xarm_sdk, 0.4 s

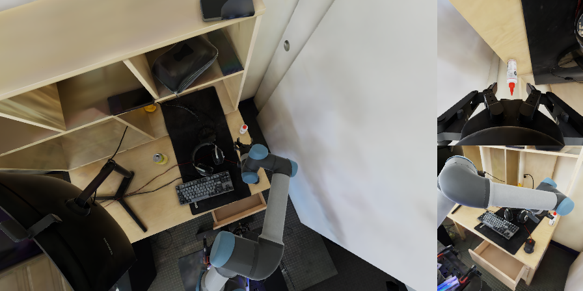R 743 -337 144, 71 -29 -64, 38 93 1, 70. Camera 605 -123 1178, 15 -5 -99, -33 -94 0
arm.set_servo_cartesian([743.4, -336.8, 143.9, 179.2, 50.2, 157.2])
arm.set_gripper_position(700)

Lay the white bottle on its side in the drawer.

arm.set_servo_cartesian([788.4, -353.8, 103.6, 179.4, 50.2, 157.5])
